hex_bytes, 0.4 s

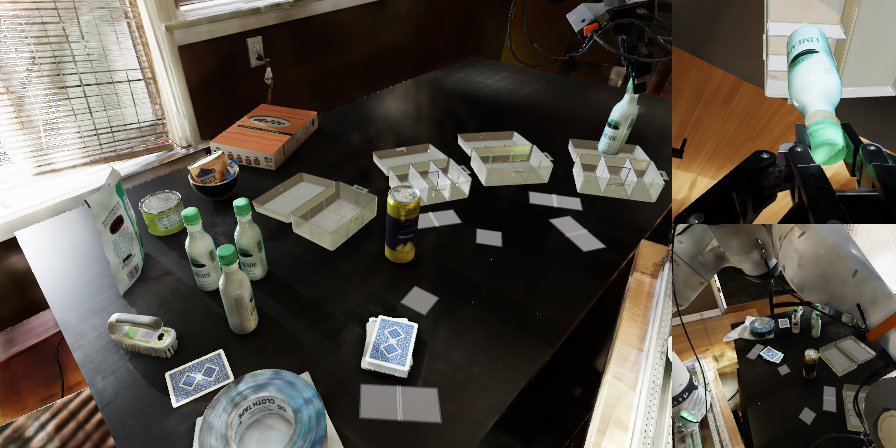R 601 306 848, 37 92 -9, 26 -1 97, 28. Camera 546, -2 60 80, 100 3 0

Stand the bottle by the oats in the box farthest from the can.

79285F8AD8097F883DFF3
